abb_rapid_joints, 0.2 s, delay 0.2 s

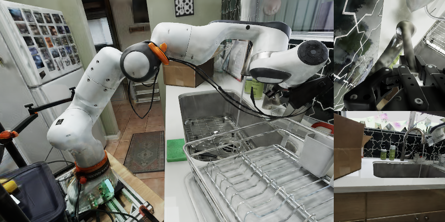R joints -39 43 -9 -66 65 114 -138, 701 -457 387, 72 33 -60, -68 51 -53, 18. Camera -113 -626 683, 60 67 -44, 70 -70 -11
MoveAbsJ [-39.0,42.7,-9.4,-66.0,64.8,113.8,-137.9], vmax, fine, tool0;
g_MoveTo 18.3;

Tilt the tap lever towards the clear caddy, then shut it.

MoveAbsJ [-31.4,33.9,-11.6,-79.4,62.1,128.5,-138.5], vmax, fine, tool0;
g_MoveTo 0.1;
